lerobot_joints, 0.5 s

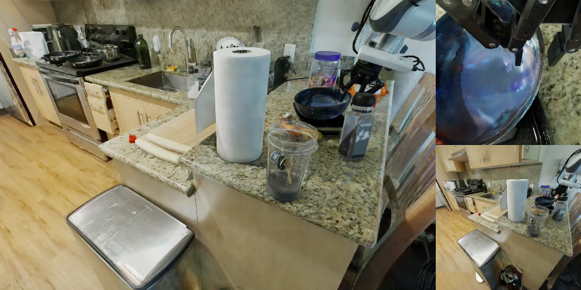R joints -3 10 -22 -113 21 130 23, 596 -213 88, 22 12 -97, -84 -48 -25, 33. Camera 259 585 378, 69 -50 -52, -60 -80 -2
{"j1.pos": -2.5, "j2.pos": 10.5, "j3.pos": -21.6, "j4.pos": -112.7, "j5.pos": 21.0, "j6.pos": 130.2, "j7.pos": 23.2, "grip.pos": 38}

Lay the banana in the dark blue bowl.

{"j1.pos": 0.2, "j2.pos": 2.4, "j3.pos": -20.5, "j4.pos": -114.3, "j5.pos": 11.8, "j6.pos": 122.0, "j7.pos": 17.0, "grip.pos": 37}
